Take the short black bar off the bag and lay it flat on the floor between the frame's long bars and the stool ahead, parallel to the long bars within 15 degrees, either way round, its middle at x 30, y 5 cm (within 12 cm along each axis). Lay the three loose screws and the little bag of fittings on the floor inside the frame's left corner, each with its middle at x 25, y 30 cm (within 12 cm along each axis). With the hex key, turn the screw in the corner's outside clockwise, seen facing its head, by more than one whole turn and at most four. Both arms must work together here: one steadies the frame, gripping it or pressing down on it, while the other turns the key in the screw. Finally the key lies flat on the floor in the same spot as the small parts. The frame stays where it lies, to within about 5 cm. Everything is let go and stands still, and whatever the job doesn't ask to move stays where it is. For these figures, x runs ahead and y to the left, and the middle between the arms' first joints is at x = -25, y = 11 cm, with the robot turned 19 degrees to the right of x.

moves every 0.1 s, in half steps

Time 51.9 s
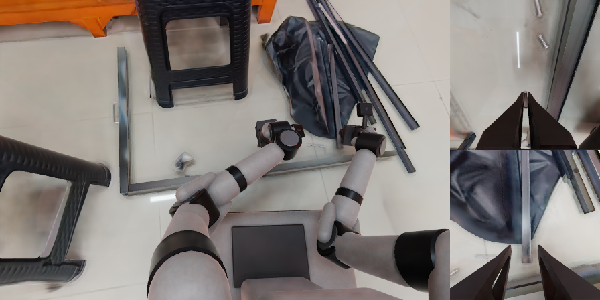C572 R620715337503587550600500494040e572654243 L540710322501600500515500401006e487636260

L372498505
L356498506501496503495
L356500500
L359500499
L356500500502498501495
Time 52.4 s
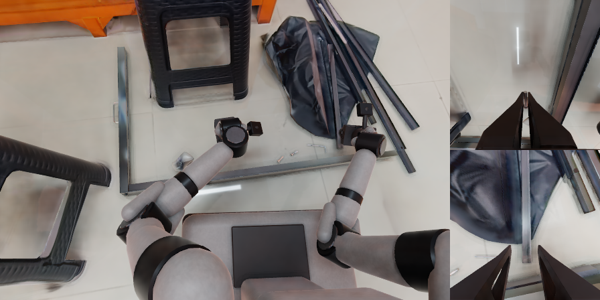C572 R620715337503587550600500494040e572654243 L506709323501600499517499401006e464632252

L356502500501496503495
L359502499
L362500498
L362498498502498501495
L362500498
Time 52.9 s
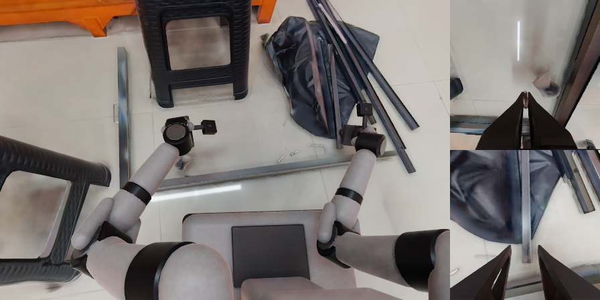C572 R620715337503587550600500494040e572654243 L471708323500600500519499402006e448626243

L363502498
L383520496499498502495
L406534498
L452560499
L485578501
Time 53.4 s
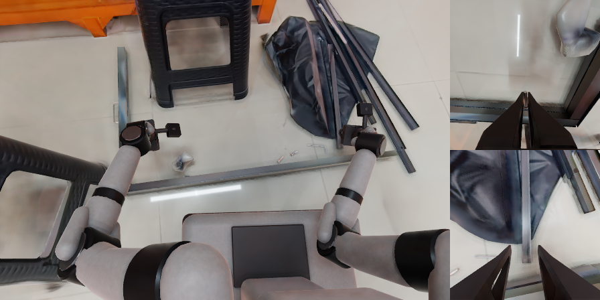C572 R620715337503587550600500494040e572654243 L445717322499600498521498402006e446625241

L503578503
L509570505
L505544510
L507526511
L504506514504502499515
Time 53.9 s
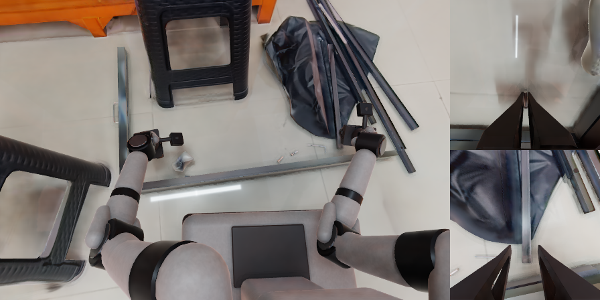C572 R620715337503587550600500494040e572654243 L446731320500600497521497402006e453631245

L499498515504502501515
L496494513504502501512
L497492514
L498492512
L498492512
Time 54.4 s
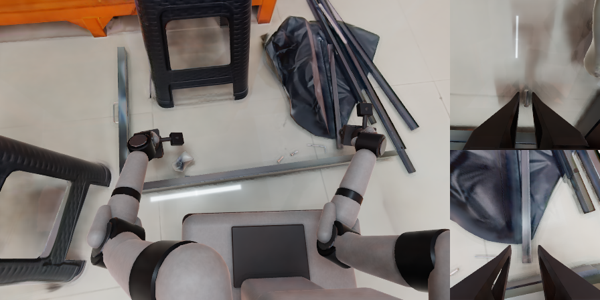C572 R620715337503587550600500494040e572654243 L446731321500600497521497402019e454632246

L499496508
L500496506
L501498504
hold
hold
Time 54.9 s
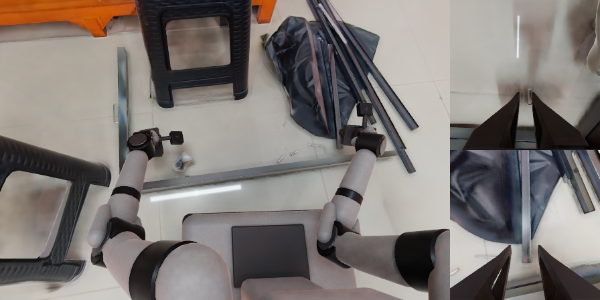C572 R620715337503587550600500494040e572654243 L446731322500600498520499402019e454631246

hold
hold
L500480500
L500460500
L503436497
L505430485
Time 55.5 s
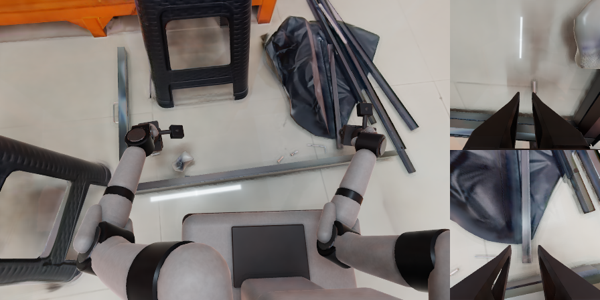C572 R620715337503587550600500494040e572654243 L448719325500600502519502402019e449628243

L535436484
L560452480
L599478476
L625494479
L639502482
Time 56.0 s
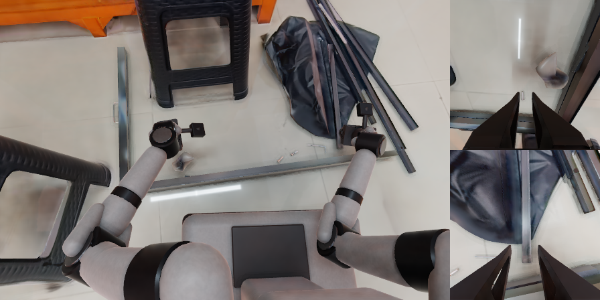C572 R620715337503587550600500494040e572654243 L468711321499600500520500402019e448626242

L643498489499502497500
L639494494
L640496492
L642496491498502499500
L645496490
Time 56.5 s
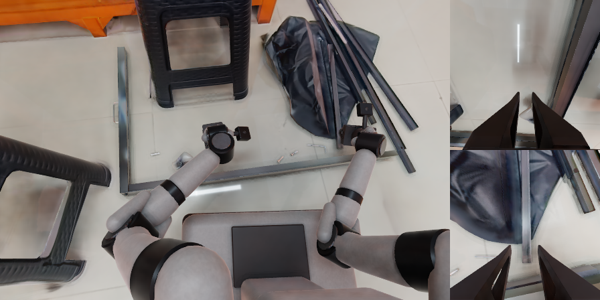C572 R620715337503587550600500494040e572654243 L503711319499600500519500402019e461633249

L640496490
L642494493501502498500
L642494491
L643494489
L643496489
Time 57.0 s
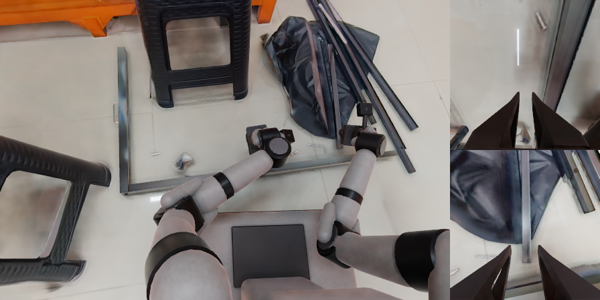C572 R620715337503587550600500494040e572654243 L537710317499600500518501402019e484637258

L644496487499502497500
L625506487
L606520487
L566536484
L537544485
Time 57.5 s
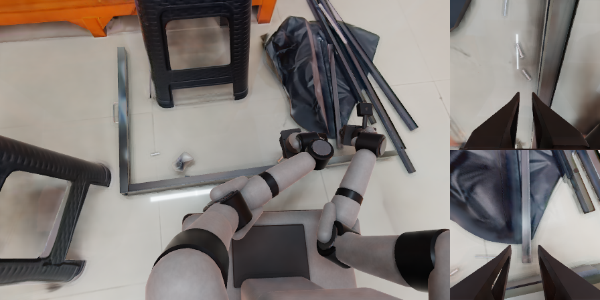C572 R620715337503587550600500494040e572654243 L562714316500600501517501401019e506637260

L513528492
L506514489
L502504494
L501504496
L502504494
L502502494
L501502496
L499504496
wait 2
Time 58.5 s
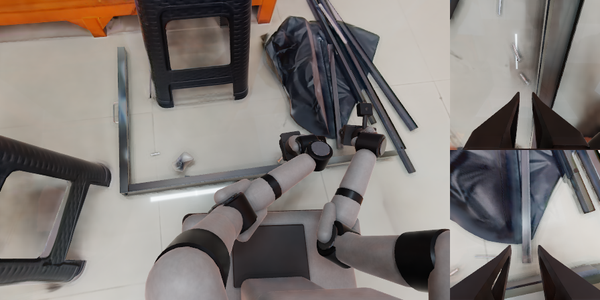C572 R620715337503587550600500494040e572654243 L563717315500600499517499401019e509638259

hold
hold
L499504502494498487500
L499510502489494475500
L496510499491494482500
L494518492489494484500
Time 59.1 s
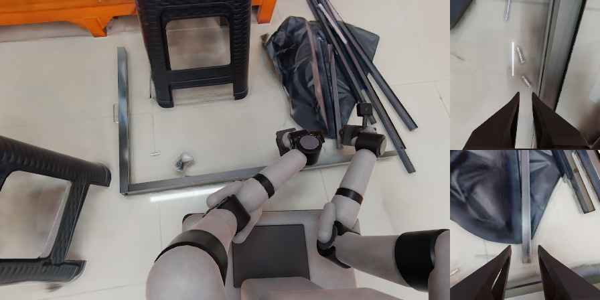C572 R620715337503587550600500494040e572654243 L562717317510599497520495402019e506640258

L503516492486494474500
L500508500491494482500
L495514496495496490500
L504516493495498490500
L501516496493498489500
